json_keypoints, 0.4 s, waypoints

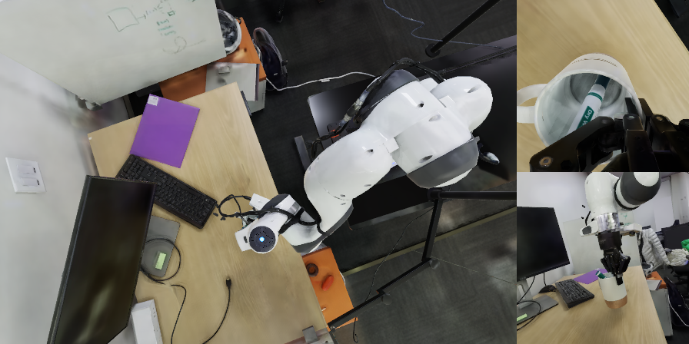R 536 150 132, -3 2 -100, -76 64 3, 7. Camera 519 29 1126, -3 -8 -100, -95 31 0
{"arm": {"points": [539.5, 147.9, 252.4, 546.6, 141.2, 132.1, 525.9, 158.7, 132.9]}}

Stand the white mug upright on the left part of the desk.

{"arm": {"points": [514.3, 213.4, 253.2, 524.2, 212.4, 133.2, 504.1, 215.2, 133.2]}}
